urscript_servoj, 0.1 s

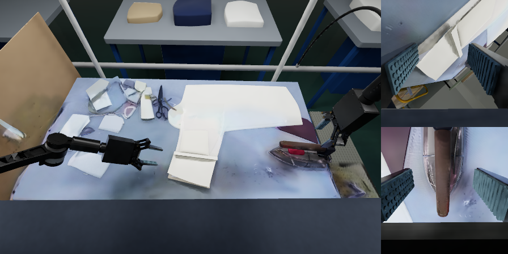R joints -6 13 -93 89 84 112, 453 -494 174, 0 0 -100, -99 11 0, 70. L joints 43 30 -86 34 -40 159, 426 142 68, 9 -82 -57, 69 -36 63, 59. Torso joints 351. Base. Head 0 57. Camera 112 -1 771, 55 0 -84, -1 -100 -1
servoj([-0.1055, 0.2194, -1.6271, 1.5460, 1.4681, 1.9587]) # right
rq_move(44) # right
servoj([0.7467, 0.5168, -1.5070, 0.5872, -0.6986, 2.7814]) # left
rq_move(78) # left
set_torso([0.351])
set_base([0.000, 0.000, 0.0000])
set_head([-0.0001, 1.0000])

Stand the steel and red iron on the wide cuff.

servoj([-0.1164, 0.2199, -1.6254, 1.5427, 1.4566, 1.9587]) # right
rq_move(47) # right
servoj([0.7346, 0.5115, -1.5164, 0.6190, -0.6987, 2.7306]) # left
rq_move(73) # left
set_base([0.000, 0.000, -0.0003])
set_head([0.0000, 0.9974])
